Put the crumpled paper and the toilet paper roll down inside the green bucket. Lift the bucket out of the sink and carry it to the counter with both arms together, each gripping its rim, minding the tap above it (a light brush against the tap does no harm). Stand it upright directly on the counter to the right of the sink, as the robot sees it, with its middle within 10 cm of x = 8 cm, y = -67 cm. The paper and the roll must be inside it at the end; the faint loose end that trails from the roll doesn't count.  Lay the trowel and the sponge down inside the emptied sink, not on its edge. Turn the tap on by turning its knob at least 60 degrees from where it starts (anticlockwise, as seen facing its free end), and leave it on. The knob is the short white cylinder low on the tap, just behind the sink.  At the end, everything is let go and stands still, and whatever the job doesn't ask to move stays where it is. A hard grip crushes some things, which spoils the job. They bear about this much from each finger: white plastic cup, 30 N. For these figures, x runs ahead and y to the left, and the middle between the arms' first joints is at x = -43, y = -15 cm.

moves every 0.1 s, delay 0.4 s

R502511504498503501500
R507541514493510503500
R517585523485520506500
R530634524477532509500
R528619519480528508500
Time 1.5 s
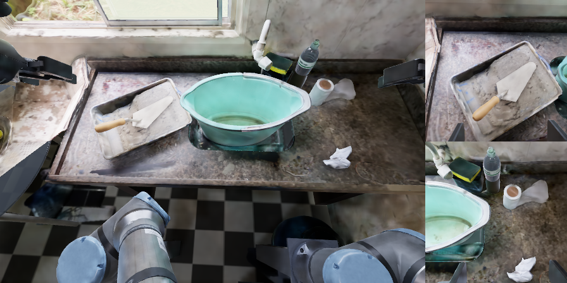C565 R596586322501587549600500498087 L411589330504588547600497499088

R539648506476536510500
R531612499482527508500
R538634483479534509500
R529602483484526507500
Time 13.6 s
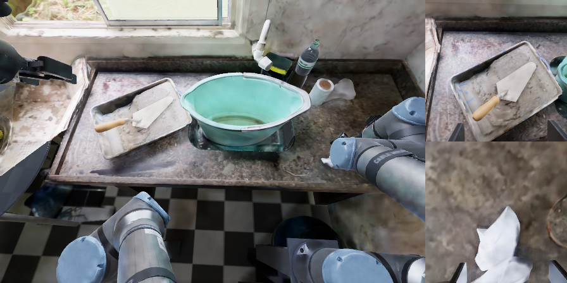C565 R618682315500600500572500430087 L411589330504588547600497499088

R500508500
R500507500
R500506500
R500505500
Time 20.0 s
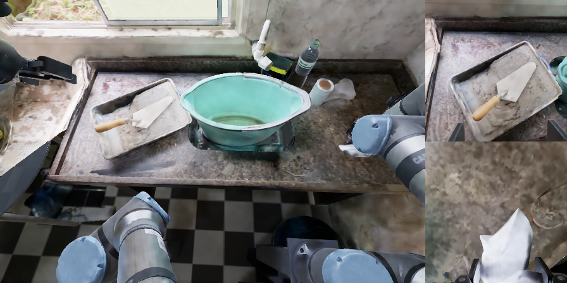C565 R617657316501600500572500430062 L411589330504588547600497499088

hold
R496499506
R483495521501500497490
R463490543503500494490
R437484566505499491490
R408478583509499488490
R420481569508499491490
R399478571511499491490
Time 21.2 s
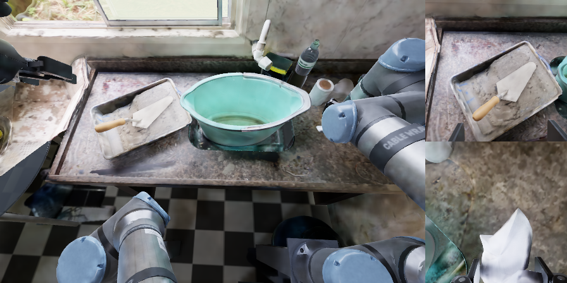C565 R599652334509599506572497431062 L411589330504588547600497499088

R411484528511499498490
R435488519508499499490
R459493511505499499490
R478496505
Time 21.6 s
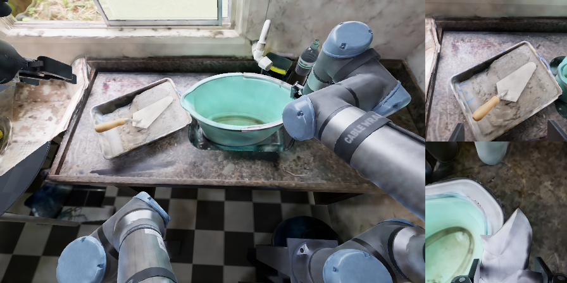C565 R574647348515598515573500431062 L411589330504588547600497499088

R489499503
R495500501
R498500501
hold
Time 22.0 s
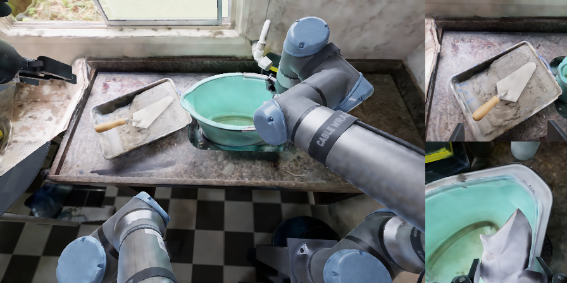C565 R557643353516596523573504432062 L411589330504588547600497499088

hold
hold
hold
hold
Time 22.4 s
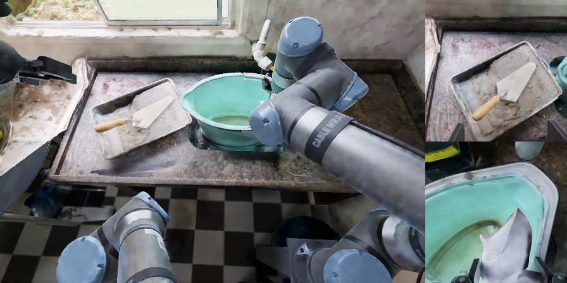C565 R555643354516596524573504432062 L411589330504588547600497499088

R497504502499501501490
R487516508498502501490
R472534517496503502490
R455555526493505503490
R439579533491507504490
R429602535489509505490
R442585527491507504490
R440598524490508504490
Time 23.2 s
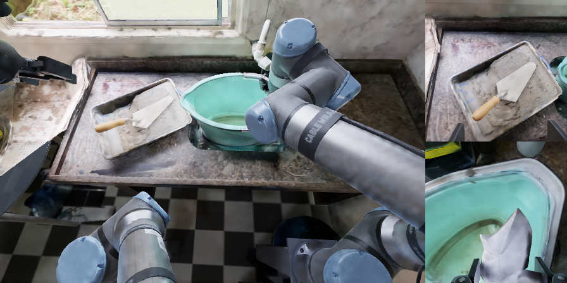C565 R552647355516596522572503431062 L411589330504588547600497499088

R441609519489508503490
R453588514491507503490
R454598510491507502490
R458598506491507502490
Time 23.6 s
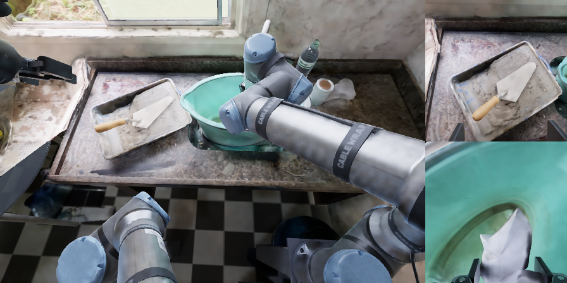C565 R537667363514598513568500427062 L411589330504588547600497499088

R462595502492507502490
R470580500493506501490
R479556499495504501490
R487534498497503501490
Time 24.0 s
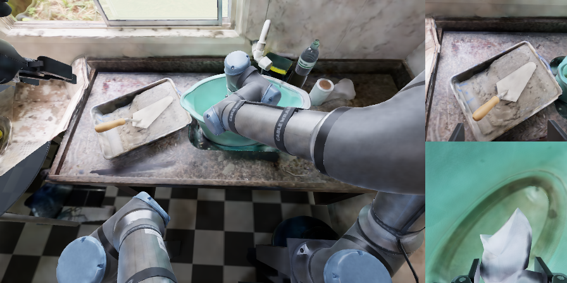C565 R525690367513599504564495423062 L411589330504588547600497499088

R493518499
R496508499
R497504500
R498502500
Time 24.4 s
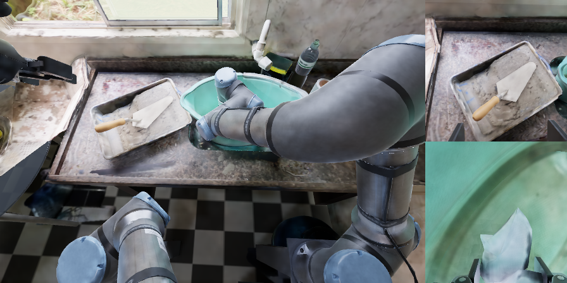C565 R518709368512599497560491420062 L411589330504588547600497499088

hold
hold
hold
hold
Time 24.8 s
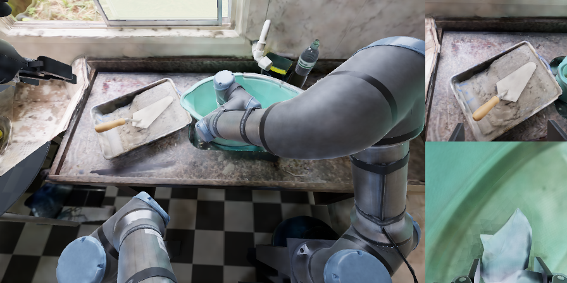C565 R517712367511599496559490420062 L411589330504588547600497499088

hold
R501499500500499500526
R501499500500499500526
R501499500500499500526
R501499500500500500526
R501499500500500500524
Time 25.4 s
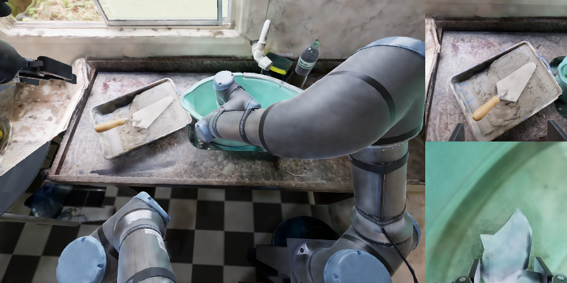C565 R516713367511599496559490420062 L411589330504588547600497499088

R500499500500500499510
hold
hold
hold
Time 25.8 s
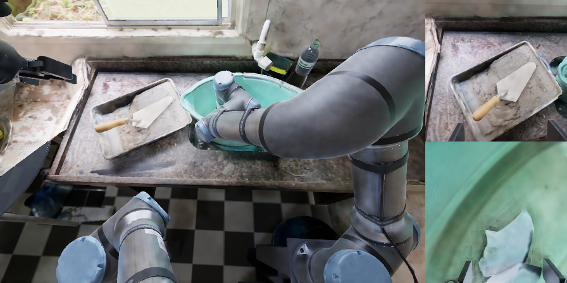C565 R516713367511599496559490420083 L411589330504588547600497499088

hold
hold
hold
hold
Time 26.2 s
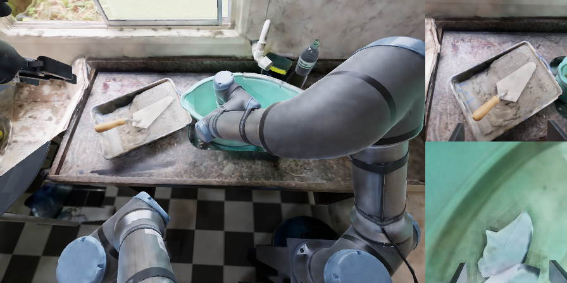C565 R517713367512599496559490420087 L411589330504588547600497499088

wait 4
R503494501501500501500
R510477504504498501500
R522450508508495500500
R536420512513492499500
R552392512518489498500
R545409509515491498500
R557395504518490497500
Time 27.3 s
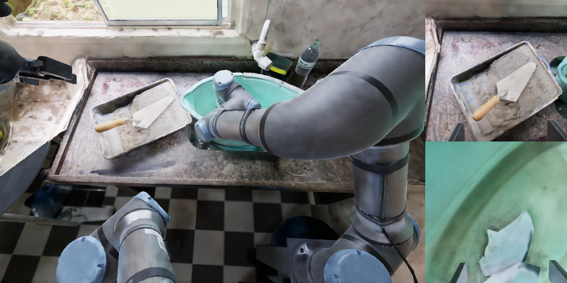C565 R517711368512599497560491420087 L411589330504588547600497499088

R569386498520489495500
R558408496516491496500
R569400490519491494500
R576398483520491493500
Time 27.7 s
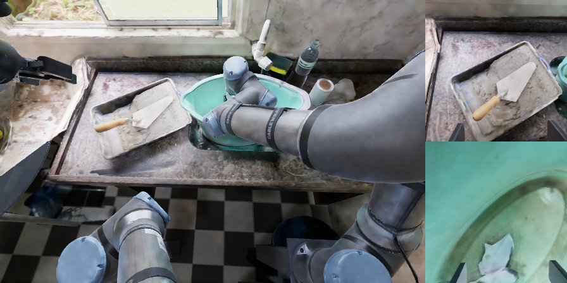C565 R526689371512599510565500424087 L411589330504588547600497499088

R562420484516493494500
R567419479516493493500
R566426476515494493500
R563434475514495493500
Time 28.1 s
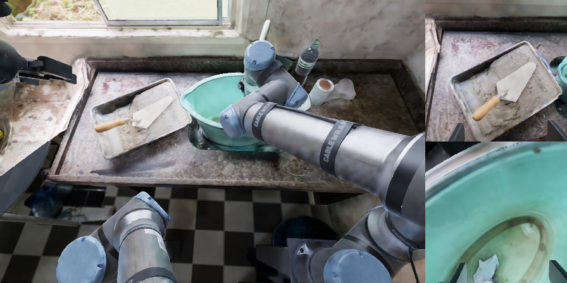C565 R541665370514595526571509431087 L411589330504588547600497499088

R552447478512496494500
R536465484508497496500
R522480490505499497500
R512490494
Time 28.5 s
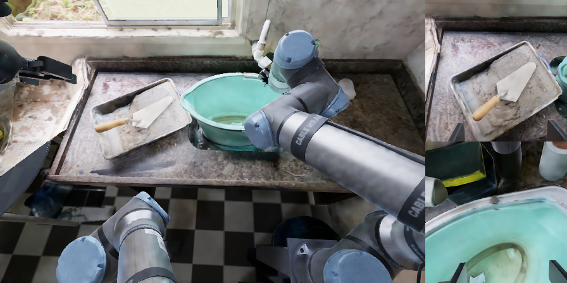C565 R555647367516591539576514436087 L411589330504588547600497499088

R506495497
R504498498
R502499499
hold
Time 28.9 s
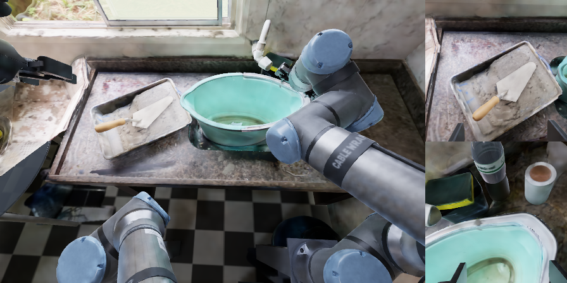C565 R567635362519586548578516440087 L411589330504588547600497499088

hold
hold
hold
R502502502499499500500
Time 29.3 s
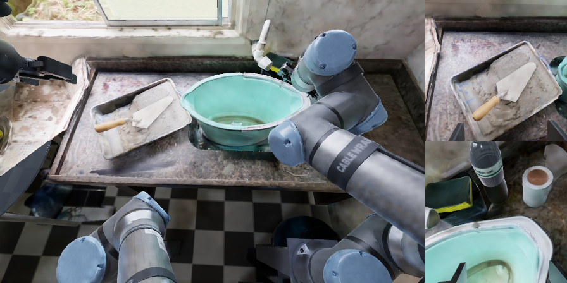C565 R568634362520585549578516440087 L411589330504588547600497499088

R508507507498497499500
R517514515496494498500
R528521524494491497500
R541529532492487496500
R553536538491484496500
R565542541491482495500
R574547542492480496500
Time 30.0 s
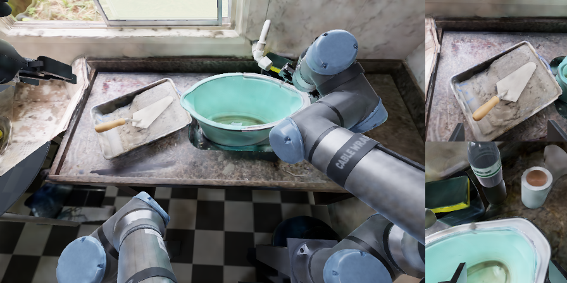C565 R570635363520586547580514441087 L411589330504588547600497499088

R580549540493479496500
R581549535494480496500
R578545529496481497500
R568539523497484497500
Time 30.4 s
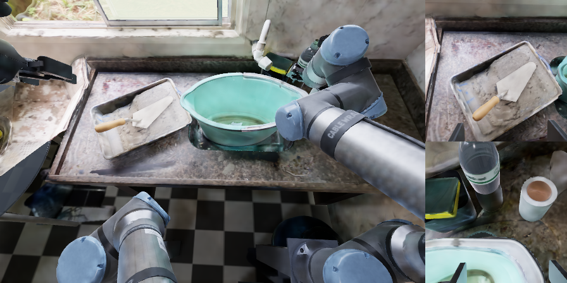C565 R581643371517588543587507451087 L411589330504588547600497499088

R553529516498488498500
R535519510499492499500
R520511506500495499500
R510506504
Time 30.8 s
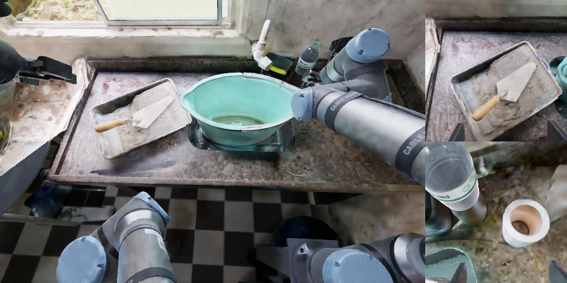C565 R600655379513590541594502466087 L411589330504588547600497499088

R505503503
R502501502
R501500502
hold
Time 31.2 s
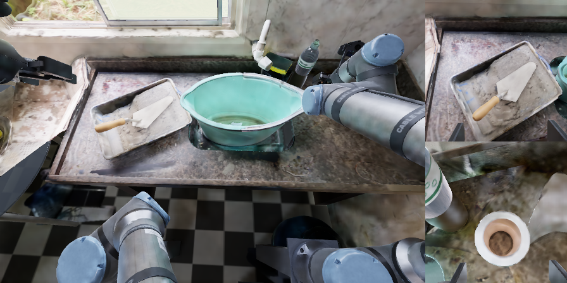C565 R610661382512591540596500473087 L411589330504588547600497499088

hold
hold
hold
hold
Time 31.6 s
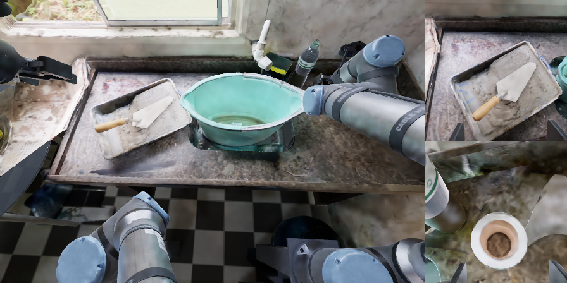C565 R611661382511591541597499474087 L411589330504588547600497499088

hold
R498505503
R497510506
R496512508
R497515510
R499517511
R501519512
R502520513
R503520513
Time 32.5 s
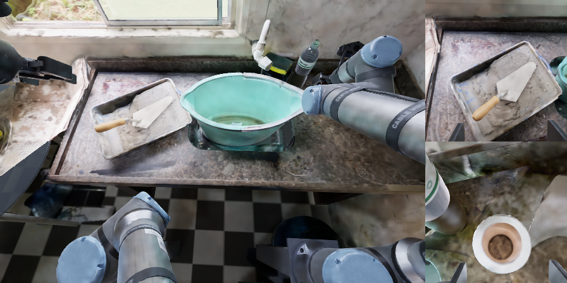C565 R611663384511591541597500474087 L411589330504588547600497499088

R504520513
R504519512
R504517511
R503513508
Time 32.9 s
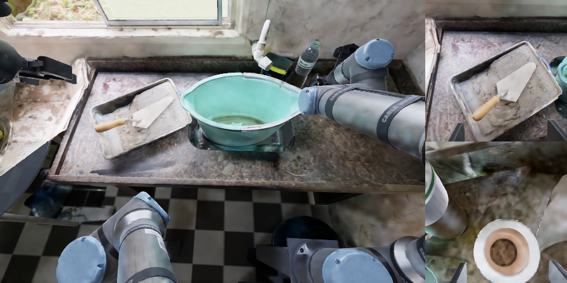C565 R611667387511590541597500474087 L411589330504588547600497499088

R502508505
R501505503500500500476
R500502501500500500476
R500501501500500500476
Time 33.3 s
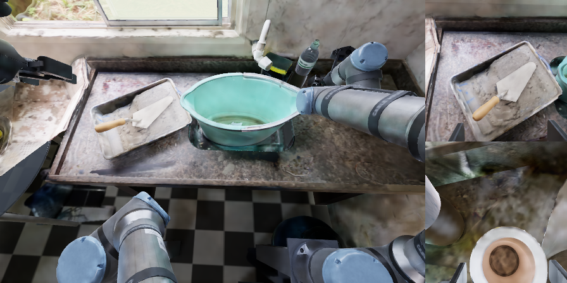C565 R611671390511590541597500474087 L411589330504588547600497499088

hold
R500501500500500500487
hold
hold
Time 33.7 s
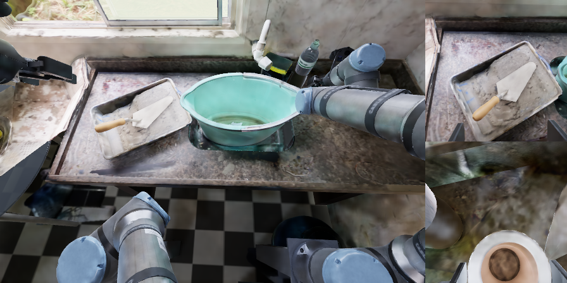C565 R612673391511590541597500474082 L411589330504588547600497499088

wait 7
R500494500
R501487500
R501481500
R501476501
R501473501
R501473501
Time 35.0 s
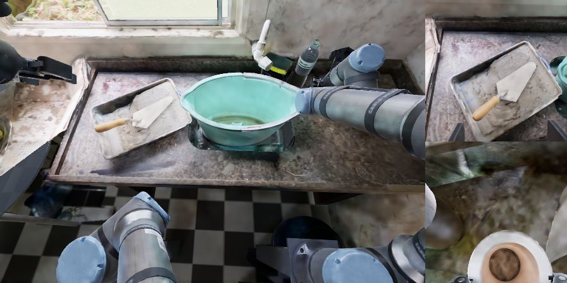C565 R612673391511591541597500474063 L411589330504588547600497499088

R501474501
R501473501
R501473501
R502473501
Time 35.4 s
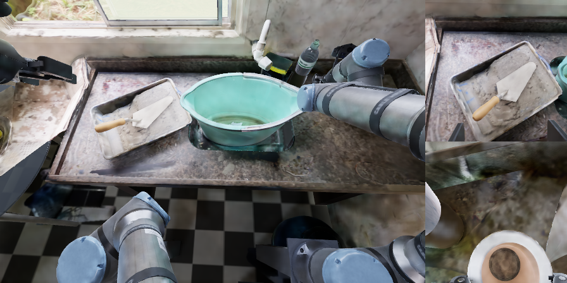C565 R612669390511591541597500474063 L411589330504588547600497499088

R502472500
R502472500
R502472500
R502473500
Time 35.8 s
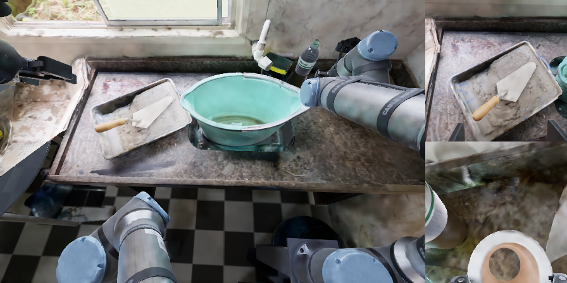C565 R612663390511591541597500474063 L411589330504588547600497499088

R502473500
R502473500
R502473500
R502472500
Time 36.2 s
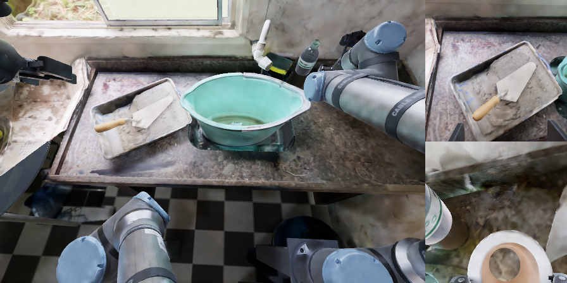C565 R613657390511591541597500474063 L411589330504588547600497499088

R502472500
R502472500
R502473501
R502479501
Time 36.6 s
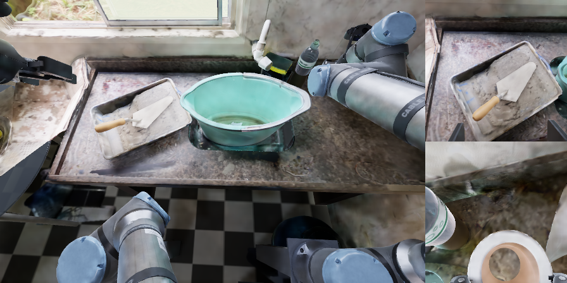C565 R613652390511591541597500474063 L411589330504588547600497499088

R501485501
R501490501
R500494501
R500496501
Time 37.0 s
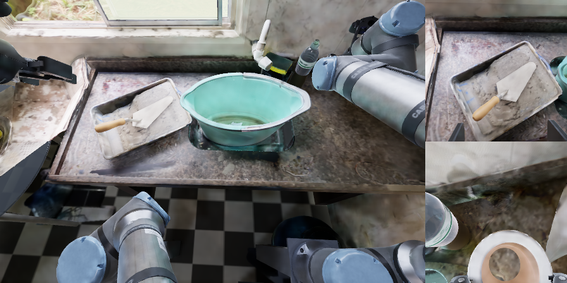C565 R614646390511591541597500474063 L411589330504588547600497499088

R500498501
hold
hold
hold
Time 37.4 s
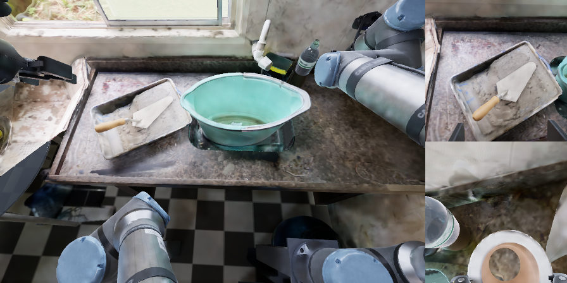C565 R614643390511591541597500474063 L411589330504588547600497499088

hold
R496500498499501500500
R484497495499503501500
R467492489498507501500
R448485481497510502500
R431480472496514502500
R419475462496517501500
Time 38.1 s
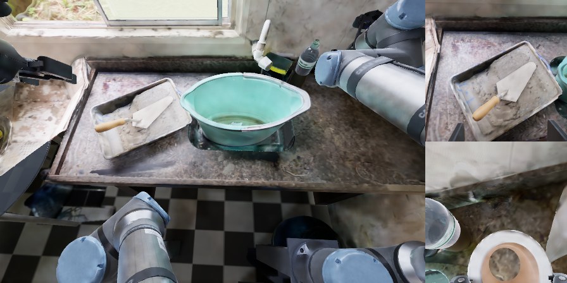C565 R614642390511590541597500474063 L411589330504588547600497499088

R413472454497519500500
R413470447498520499500
R418469444500520498500
R427470443501519498500
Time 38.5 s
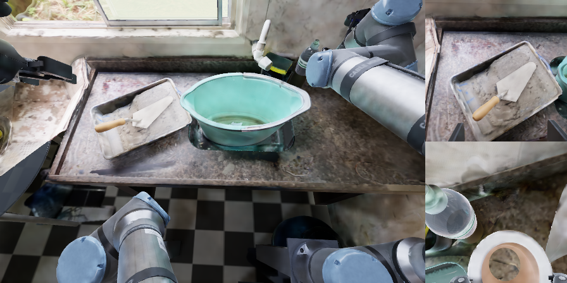C565 R603639386513591538594501467063 L411589330504588547600497499088

R439472447503516498500
R452477454503514498500
R466483465503510498500
R479489476502507498500
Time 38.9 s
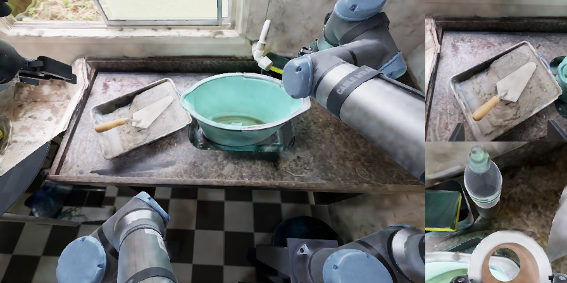C565 R584633377518592534589500454063 L411589330504588547600497499088

R488494486501504499500
R494497492
R498499496
R499500498
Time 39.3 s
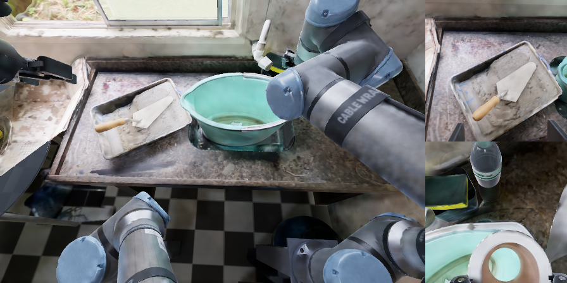C565 R569626364524591533581500442063 L411589330504588547600497499088

hold
hold
hold
hold
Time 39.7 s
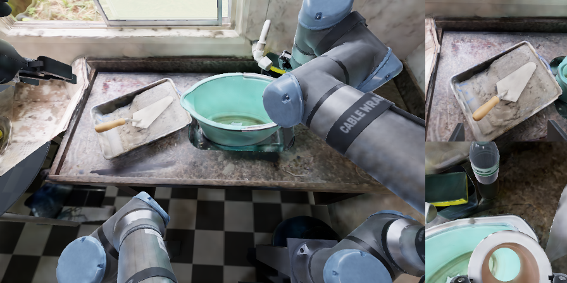C565 R567625361525591534580500440063 L411589330504588547600497499088

hold
R497508503500501500500
R486528512500505500500
R472559522500510501500
R457595531499516501500
R447629533499521501500
R456609526499517501500
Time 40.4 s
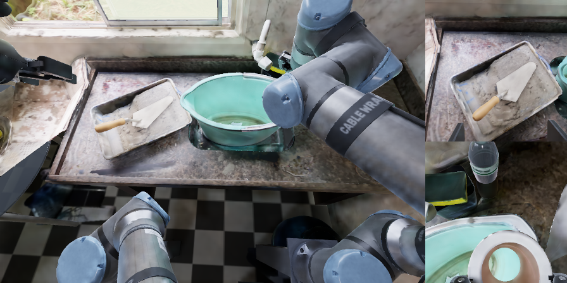C565 R567625361526591533580500440063 L411589330504588547600497499088

R455627520500519500500
R459637511500520500500
R468610506500516499500
R472616500501517499500
